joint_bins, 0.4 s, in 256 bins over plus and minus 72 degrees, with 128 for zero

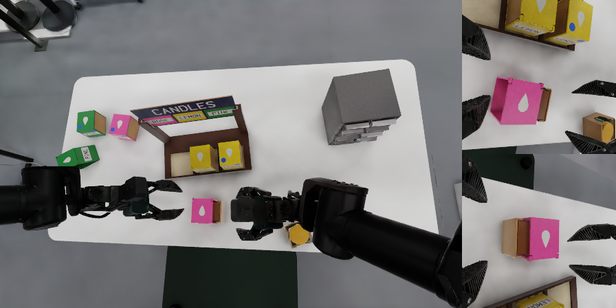R joints -106 -53 146 -114 -53 0 19, 325 -95 66, -4 65 -76, 100 5 -1, 76. L joints 65 146 20 -114 80 -6 -6, 359 71 68, 7 -61 -79, -98 -20 7, 49. Camera 305 -201 861, 24 16 -96, 4 -99 -15

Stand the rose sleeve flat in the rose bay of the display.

116 99 132 133 151 118 161 205 125 132 142 104 184 139 175 255
